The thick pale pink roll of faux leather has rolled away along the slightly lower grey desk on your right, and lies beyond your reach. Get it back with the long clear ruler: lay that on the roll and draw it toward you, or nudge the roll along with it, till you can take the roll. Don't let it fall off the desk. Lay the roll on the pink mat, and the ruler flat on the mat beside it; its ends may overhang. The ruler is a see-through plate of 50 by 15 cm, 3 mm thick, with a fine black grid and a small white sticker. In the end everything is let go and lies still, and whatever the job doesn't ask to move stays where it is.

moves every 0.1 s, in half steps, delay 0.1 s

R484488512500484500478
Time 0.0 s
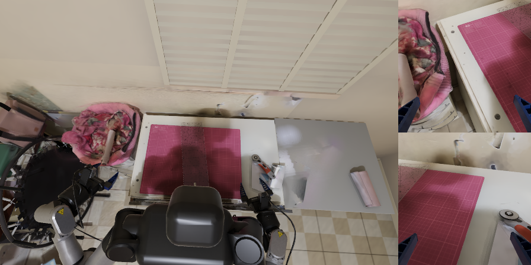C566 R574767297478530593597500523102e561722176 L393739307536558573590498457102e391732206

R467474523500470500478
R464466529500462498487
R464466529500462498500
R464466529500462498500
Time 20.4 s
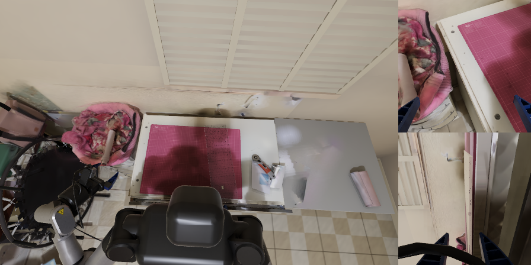C566 R541792268490499600499600500033e568731183 L393739307536558573590498457102e391732206

R497502510500500500488
R498500512502500500492
R500500512
R499502510
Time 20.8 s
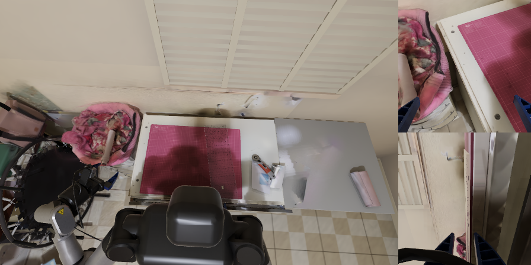C566 R540793270490499599499600501021e567732183 L393739307536558573590498457102e391732206

R499502510
R499500510
R499500510e490500497
R501500510e490502497
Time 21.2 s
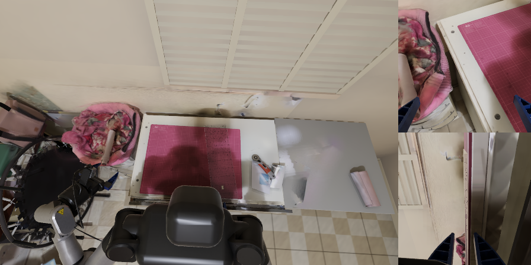C566 R540793271489499599499600501021e567733184 L393739307536558573590498457102e391732206

R503500510
R501500508
R499500508
R499502510
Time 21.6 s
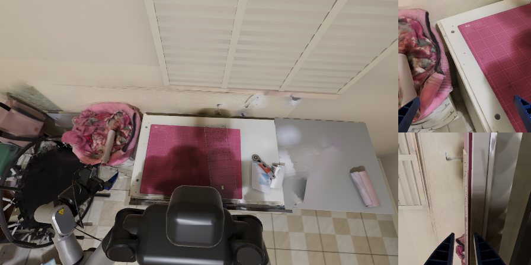C566 R540793273490499599499600501021e566733184 L393739307536558573590498457102e391732206

R499500510
R501500508
R501500506500502500480
R501500504500502500480
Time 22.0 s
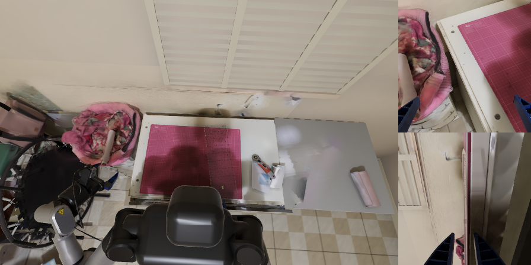C566 R540793274490499599499600501015e566734184 L393739307536558573590498457102e391732206

R500498502500502500491
hold
hold
hold
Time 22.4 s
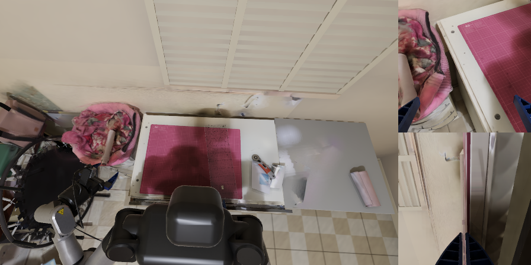C566 R540793274490499600499600500003e566734184 L393739307536558573590498457102e391732206

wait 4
R502500488
R503500477
R502502471500498498498
R500502474
R503502475
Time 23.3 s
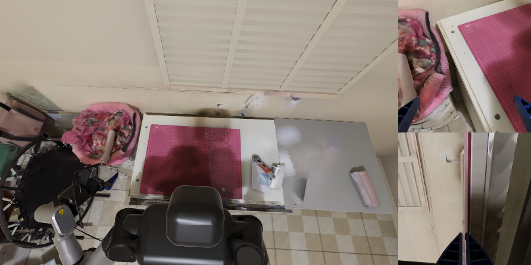C566 R541793271491499600500600501003e565733183 L393739307536558573590498457102e391732206

R501502478
R499502482
R497502482
R499502482
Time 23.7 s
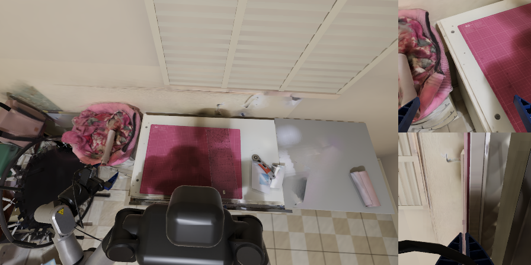C566 R541793267491499600500600501003e565732183 L393739307536558573590498457102e391732206

R499502482
R498502484
R498502486
R498500488
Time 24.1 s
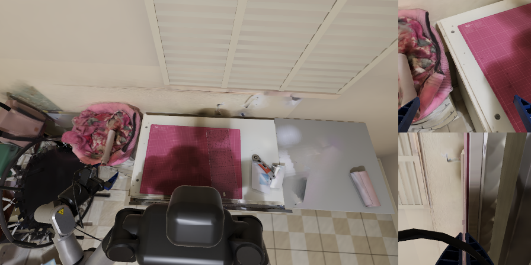C566 R541794264491499600500600501003e565732182 L393739307536558573590498457102e391732206

R498500488e489496493
R498502488e487496494
R503502490
R503502490
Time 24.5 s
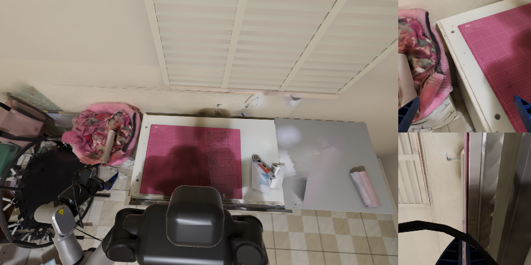C566 R541793263490499600500600501003e564731181 L393739307536558573590498457102e391732206

R501502490
R499502490
R499500490
R499500490
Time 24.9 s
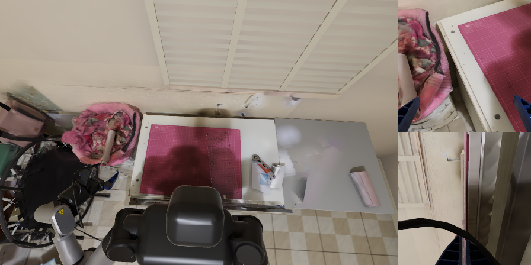C566 R542794261490499600500600501003e564731181 L393739307536558573590498457102e391732206

R499502490
R499502490
R497502490
R497500494e487498496
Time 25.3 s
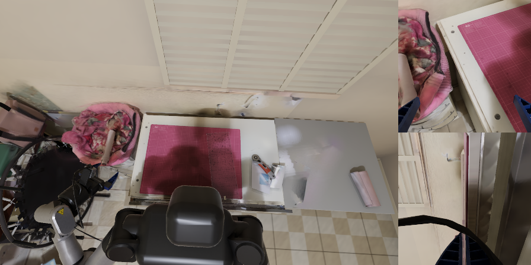C566 R542794260491499600500600501003e563731181 L393739307536558573590498457102e391732206

R495500497e489498495
hold
hold
hold
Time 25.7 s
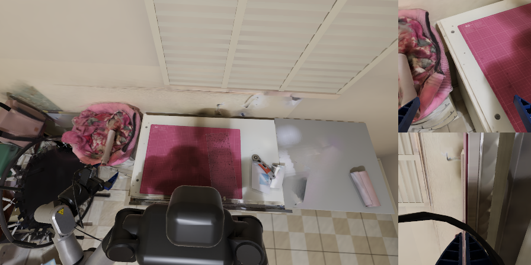C566 R542794259490499600500600501003e562731180 L393739307536558573590498457102e391732206

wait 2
R500500500500498500516
R500500500500498500516
R500500500500500500512
hold
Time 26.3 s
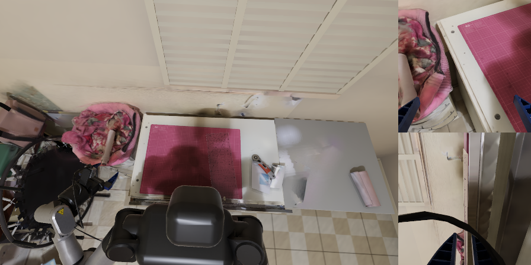C566 R542793259490499599500600501016e562731181 L393739307536558573590498457102e391732206

hold
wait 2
R502502512
R503502522
R504498528
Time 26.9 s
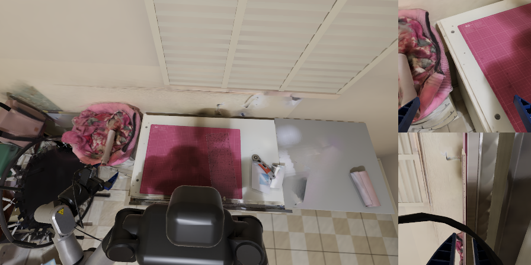C566 R542794260490500599500600500017e562731181 L393739307536558573590498457102e391732206

R503498524
R505500521
R505500520
R502500516
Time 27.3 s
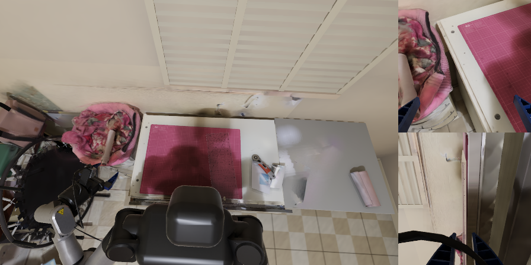C566 R542794265490499600500600500017e563731181 L393739307536558573590498457102e391732206

R502500514
R504500514500502500500
R504498514e492502499
R502498514
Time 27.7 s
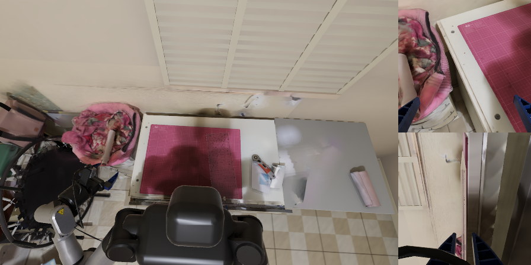C566 R542794268490499600500600501017e563732182 L393739307536558573590498457102e391732206

R504500512
R501500510
R501500510
R501498510
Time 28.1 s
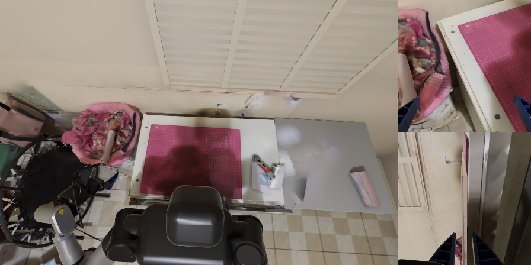C566 R543794270491500600500600500017e562732182 L393739307536558573590498457102e391732206

R501500510
R501500508
R501500510
R501500510
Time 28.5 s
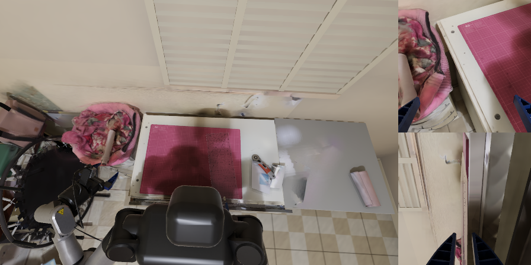C566 R543794271491500600500600500017e563732182 L393739307536558573590498457102e391732206

R501498510
R501498510
R503500510
R503500508
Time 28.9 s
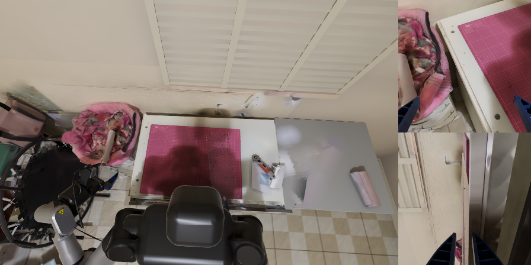C566 R543794273491499600500600500017e563733182 L393739307536558573590498457102e391732206

R501500504500500502483
R500500502500500502483
R500500502500500500493
hold
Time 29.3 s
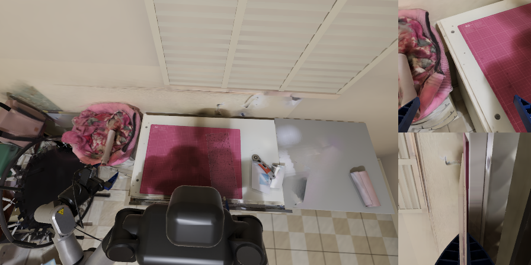C566 R543794274491499600499600501004e563733182 L393739307536558573590498457102e391732206

hold
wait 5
R500464500
R500430500
R529418494502502500497
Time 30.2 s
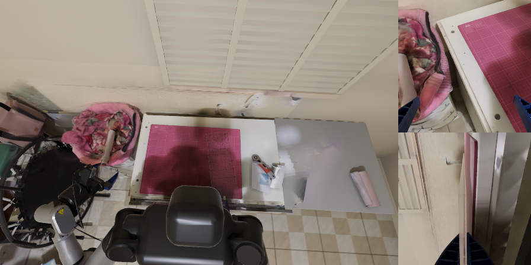C566 R543790274491500600500600500004e564730181 L393739307536558573590498457102e391732206

R561424491
R575432489502504500497
R571432490
R572430492502504500497
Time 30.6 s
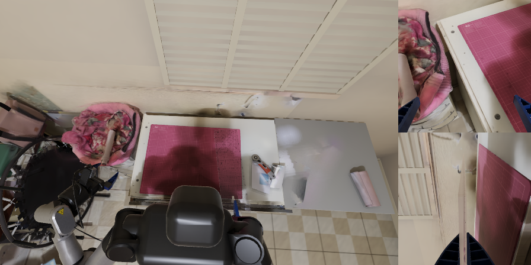C566 R555776272493499600499600501004e571716176 L393739307536558573590498457102e391732206

R572430492
R571430490502502500497
R571432490502502500497
R570432492502504500497
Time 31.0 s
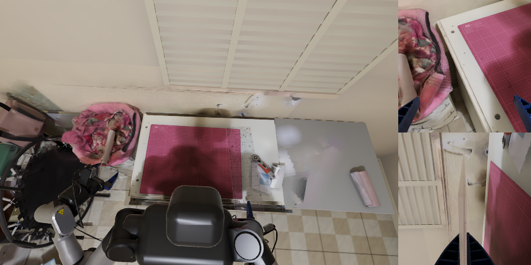C566 R569763271496499600499600501004e578703175 L393739307536558573590498457102e391732206

R570430492
R540456494
R512484498
hold
